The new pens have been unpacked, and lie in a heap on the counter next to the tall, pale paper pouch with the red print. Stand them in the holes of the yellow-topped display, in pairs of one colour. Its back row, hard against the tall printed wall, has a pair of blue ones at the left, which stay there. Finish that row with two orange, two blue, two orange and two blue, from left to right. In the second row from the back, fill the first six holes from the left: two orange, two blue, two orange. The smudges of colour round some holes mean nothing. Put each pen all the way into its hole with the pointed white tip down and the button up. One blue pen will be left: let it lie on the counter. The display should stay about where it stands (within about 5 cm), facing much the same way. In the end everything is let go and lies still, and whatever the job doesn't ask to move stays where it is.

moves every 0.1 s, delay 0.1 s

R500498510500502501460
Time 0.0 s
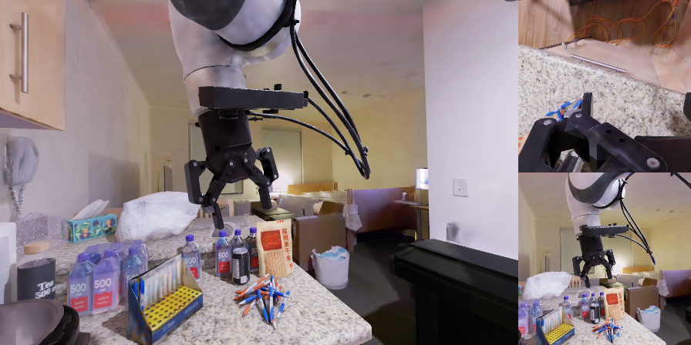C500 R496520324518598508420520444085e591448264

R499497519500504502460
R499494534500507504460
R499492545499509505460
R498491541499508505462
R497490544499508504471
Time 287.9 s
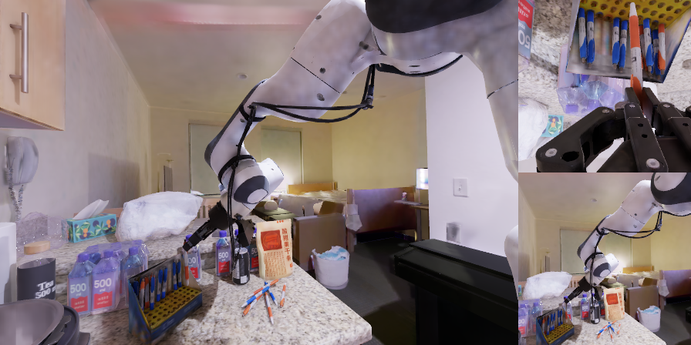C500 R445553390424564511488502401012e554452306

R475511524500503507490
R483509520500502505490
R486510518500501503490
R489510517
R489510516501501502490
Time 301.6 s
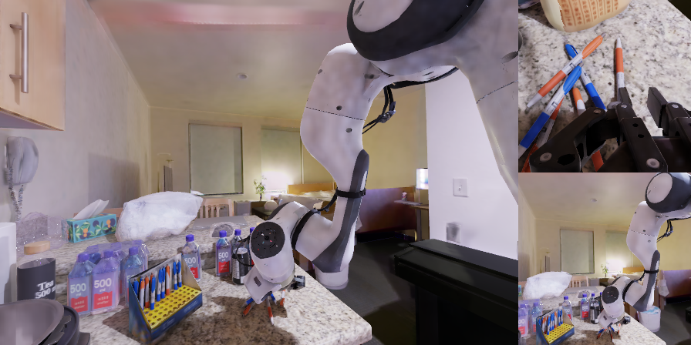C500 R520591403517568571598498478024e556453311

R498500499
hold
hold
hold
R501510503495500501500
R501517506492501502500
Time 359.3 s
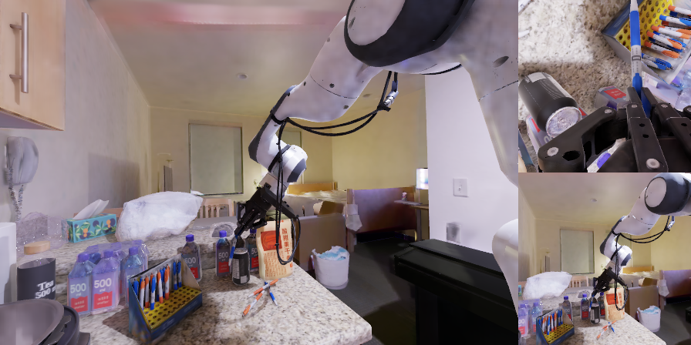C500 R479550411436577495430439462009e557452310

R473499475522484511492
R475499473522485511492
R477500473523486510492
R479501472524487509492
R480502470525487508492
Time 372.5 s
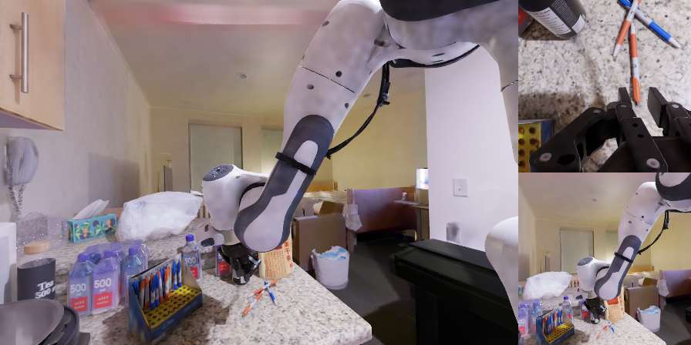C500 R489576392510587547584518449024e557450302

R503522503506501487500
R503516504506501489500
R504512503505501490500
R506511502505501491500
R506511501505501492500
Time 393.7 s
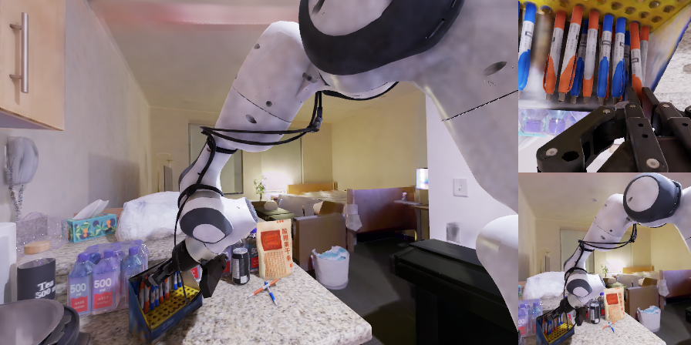C500 R425571378419557515487508401011e534461305

R500500500500500500506
R500500500500500500506
hold
hold
hold
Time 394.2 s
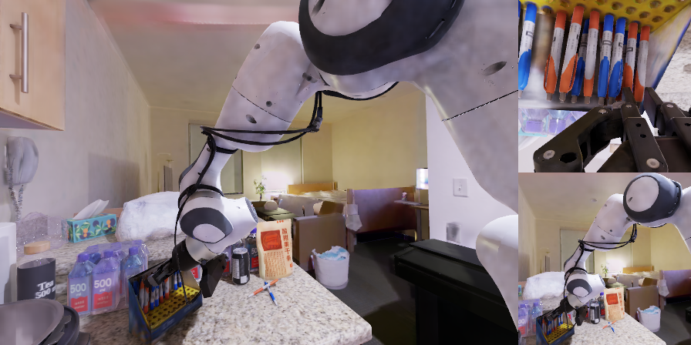C500 R425571378419557516487508401017e534461305

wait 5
R503495499
R505489499
R512481497498501500500
R518473495496502500500
R530470492490507498507
R542470490485512497507
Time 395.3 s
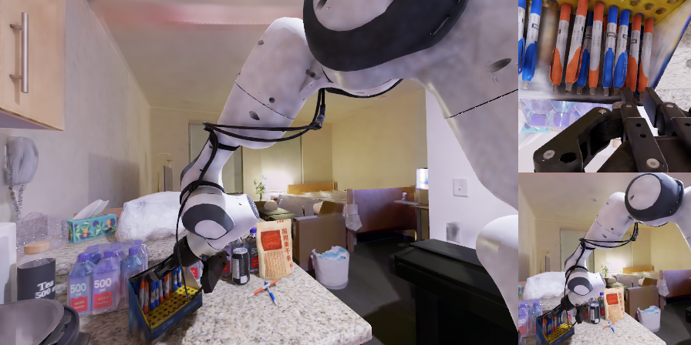C500 R426568379419557516485506401018e536460304

R546475491482516496505
R546480491480517497500
R544485493480518497500
R542489494480519497500
R540491496480520497500
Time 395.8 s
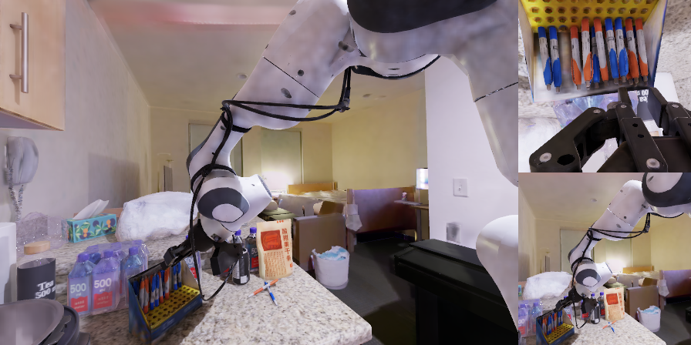C500 R438561380424562519466486407024e546454301

R538491496480521497500
R537491497481521497500
R536491497481521497500
R535490497482522498500
R535490498483523498500
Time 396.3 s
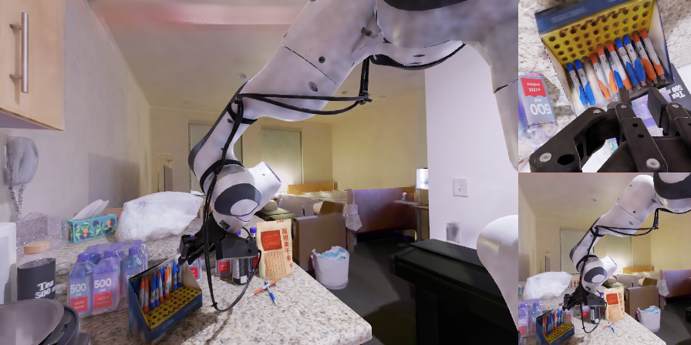C500 R449559382431569521443466425024e552451300

R535490498484523499500
R535490499484523499500
R535490500484524500500
R536490501485524500500
R536491502485524500500
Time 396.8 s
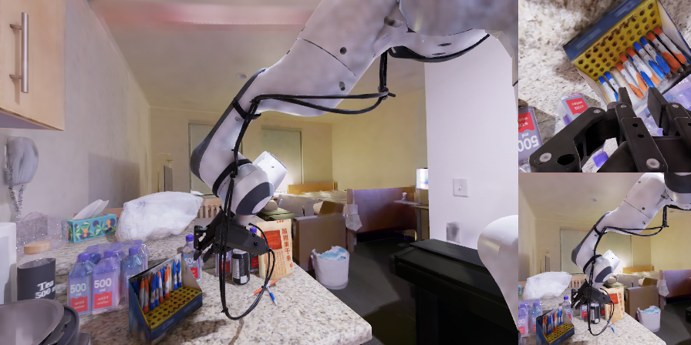C500 R459558384439575524425454453024e558449298

R536491502486525500500
R536492504486525500500
R536492504487525501500
R536493506487525501500
R536493507487525501500
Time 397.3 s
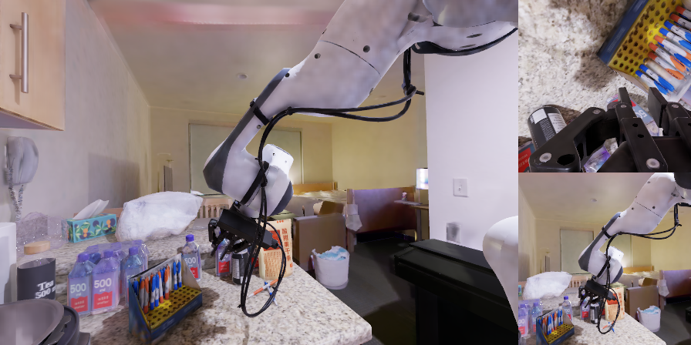C500 R470558388448581527414450487024e565447298

R535495508487525501500
R534496508486524500500
R535499512485524499500
R536501516485524498500
R535503521486521497500
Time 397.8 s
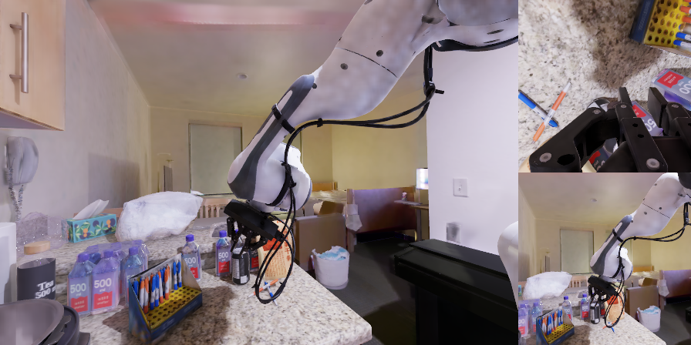C500 R484559395458587527415452523024e569446298

R532505526487519496500
R526506527489516496500
R523512531489515494500
R522518533488515493500
R518519532489514493500
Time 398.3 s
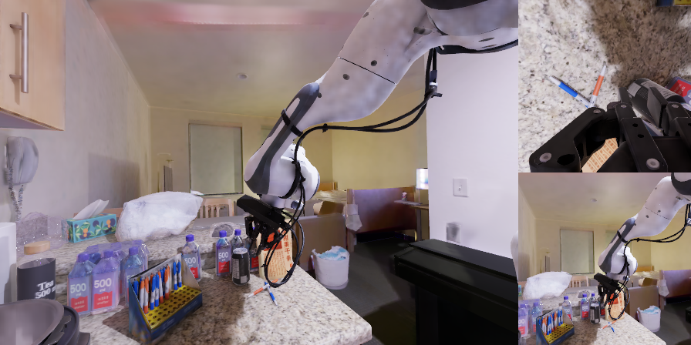C500 R497562404467592521421461548024e569447301

R515525533488515491500
R513530532487516490500
R508527527490513491500
R503533525490513490500
R499536521490513490500
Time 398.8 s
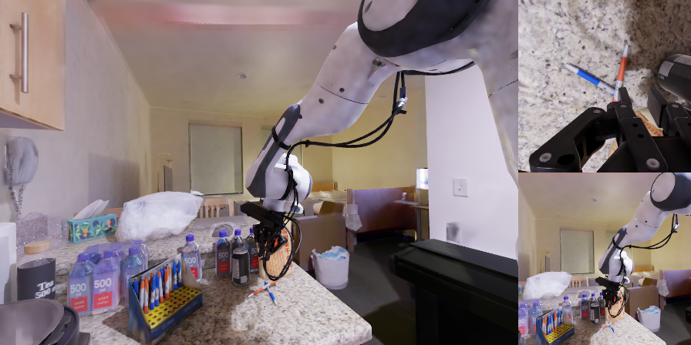C500 R503572413478597511428476565024e560452311

R497536518490513490500
R496533517492512490500
R495527515494510491500
R495521513495509492500
R496515510496507493500e488515517
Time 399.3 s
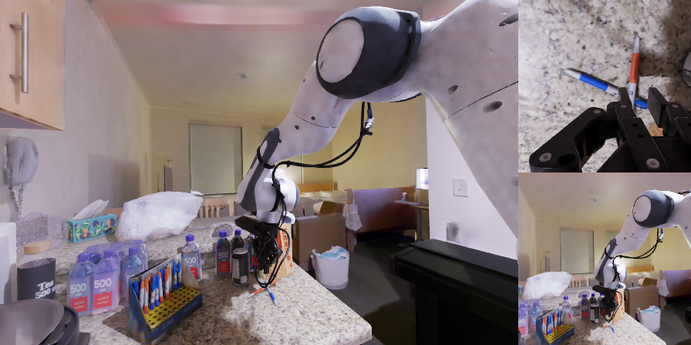C500 R503585417488599502436491576024e549459321

R497511508497506494500e492512514
R497508507498505495500
R497507506498505496500
R497506505498505496500
R496506504497504496500
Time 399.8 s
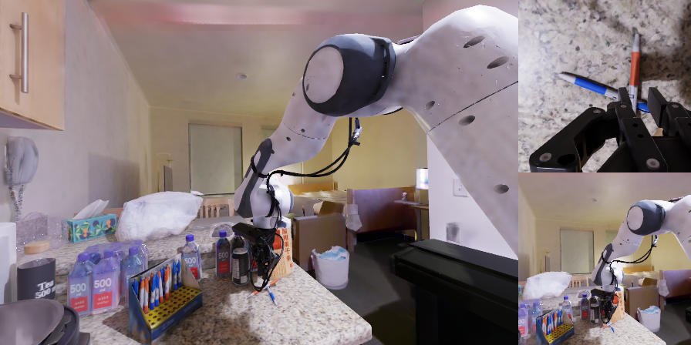C500 R502590419492600499440496580024e546464325

R497505504498504496500
R497503504499503497500
R498500503499502497500
R498498502
R498497502
